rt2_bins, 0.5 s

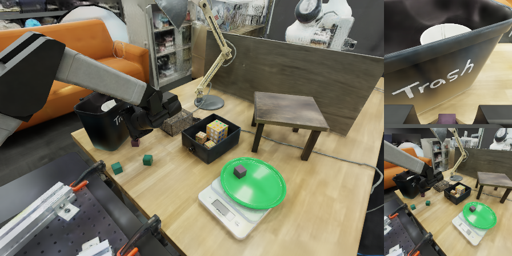R 476 105 50, 8 86 -50, 100 -8 1, 21. Camera 188 -396 473, 62 52 -59, 64 -77 0

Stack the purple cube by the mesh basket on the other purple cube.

0 129 127 128 128 128 128 49
